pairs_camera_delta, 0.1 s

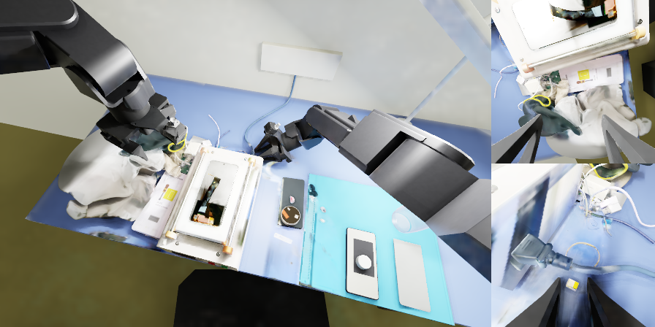R 37 -26 670, -84 37 39, -16 -86 48, 28. L -179 -39 431, 5 52 85, -51 74 -43, 63. Base. Camera 587, 0 -50 -86

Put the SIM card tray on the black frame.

R: position x=-5 y=+1 z=+1 rotation rx=+0.0 ry=+0.2 rz=+0.0 grip=+1 | L: position x=+0 y=+0 z=+0 grip=+1 | base forward=+0 left=+0 turn_left=+0.0
